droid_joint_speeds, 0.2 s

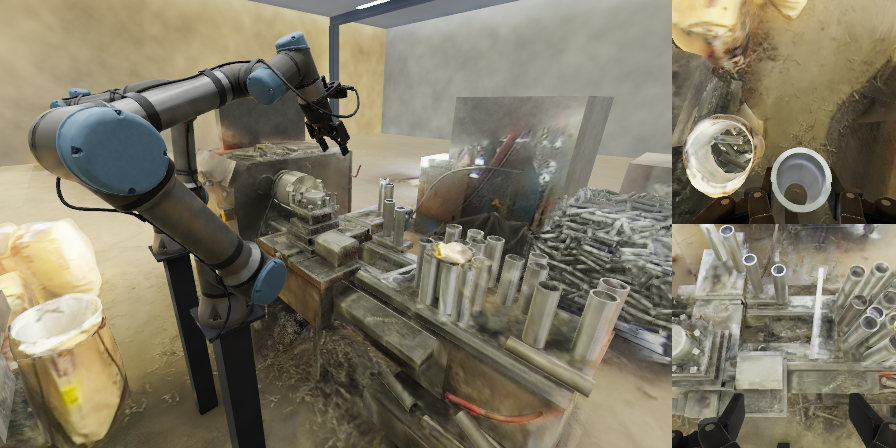R joints -73 -54 -110 -79 84 15, 370 -334 1352, 49 2 -87, 1 -100 -1, 88. L joints 35 -85 -103 -69 84 19, -164 790 1226, -4 27 -96, 96 27 3, 45. Camera -240 -1058 1496, 60 71 -37, 76 -64 0

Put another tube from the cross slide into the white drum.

[0.00, 0.00, 0.00, 0.00, 0.00, 0.00, 0.00, 0.75, -0.24, -0.24, 0.30, 0.15, -0.13, 0.94]
